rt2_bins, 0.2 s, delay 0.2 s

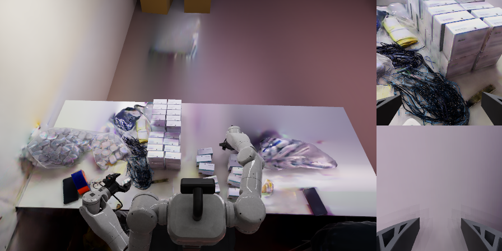R 547 -256 29, 12 -1 -99, -1 -100 1, 41. L 248 401 229, 73 -35 -59, -38 -92 6, 90. Camera -186 37 1439, 56 0 -83, 2 -100 1

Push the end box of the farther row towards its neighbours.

0 133 172 127 129 117 128 140 128 128 128 128 128 128 0
